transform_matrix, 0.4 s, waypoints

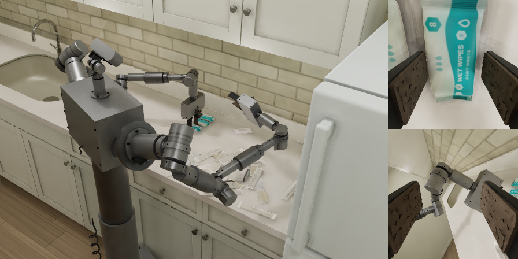R 569 -24 300, 1 100 1, 50 0 -87, 51. L 538 250 25, -1 1 -100, -95 -33 0, 47. Camera -553 -1268 1275, 48 67 -56, 81 -59 0
right matrix: 0.867 0.499 0.009 0.569 -0.012 0.002 1.000 -0.024 0.499 -0.867 0.008 0.300; gripper: 0.051
left matrix: 0.326 -0.945 -0.006 0.538 -0.945 -0.326 0.011 0.250 -0.012 0.003 -1.000 0.025; gripper: 0.047

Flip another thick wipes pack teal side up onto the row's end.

right matrix: 0.867 0.499 0.005 0.566 -0.006 0.001 1.000 -0.020 0.499 -0.867 0.004 0.297
left matrix: 0.333 -0.943 0.002 0.540 -0.943 -0.333 0.009 0.251 -0.007 -0.005 -1.000 0.054
